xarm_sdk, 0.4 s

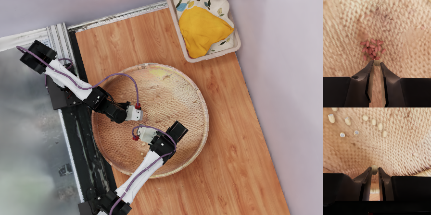R 358 -76 146, 2 21 -98, 59 79 18, 12. L 211 95 61, 53 -25 -81, -42 -91 1, 12. Camera 282 -125 1493, 6 14 -99, 96 -28 2
right.set_servo_cartesian([357.6, -75.7, 146.3, 169.6, -6.3, 144.3])
right.set_gripper_position(117)
left.set_servo_cartesian([210.6, 94.5, 60.9, 179.5, -35.4, -24.2])
left.set_gripper_position(112)

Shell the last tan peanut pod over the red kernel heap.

right.set_servo_cartesian([362.8, -86.8, 96.0, 178.7, -14.2, 134.0])
right.set_gripper_position(78)
left.set_servo_cartesian([207.6, 102.1, 51.1, 180.3, -18.8, -10.7])
left.set_gripper_position(87)
